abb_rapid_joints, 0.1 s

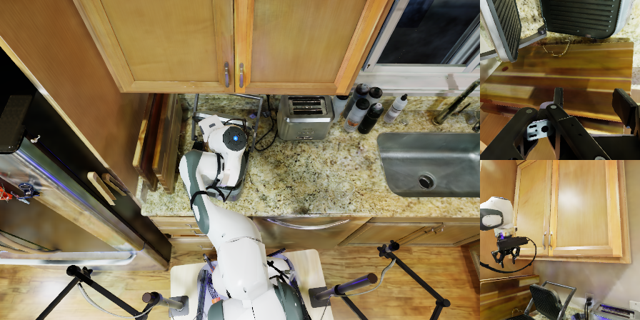R joints -2 -38 10 -144 27 135 -78, 467 111 444, 46 29 -84, -85 41 -33, 52. Camera -130 57 1438, 46 -6 -88, -13 -99 0
MoveAbsJ [-2.4,-37.7,9.7,-143.9,27.2,135.1,-77.8], vmax, fine, tool0;
g_MoveTo 51.6;

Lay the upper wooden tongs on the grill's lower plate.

MoveAbsJ [7.6,-40.0,4.7,-144.5,38.2,131.5,-79.0], vmax, fine, tool0;
g_MoveTo 51.1;
